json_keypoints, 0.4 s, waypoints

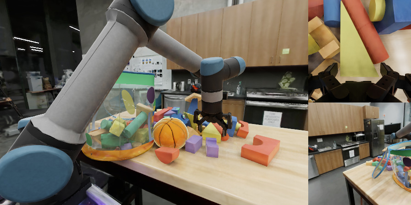R 417 404 35, 3 25 -97, 99 -14 0, 85. Camera 455 -234 284, -42 89 -19, 90 43 -2
{"arm": {"points": [412.5, 374.1, 151.2, 364.8, 410.8, 35.0, 468.4, 396.5, 35.0]}}

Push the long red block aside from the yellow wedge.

{"arm": {"points": [413.0, 381.4, 149.3, 364.9, 417.8, 33.1, 468.9, 403.7, 33.0]}}
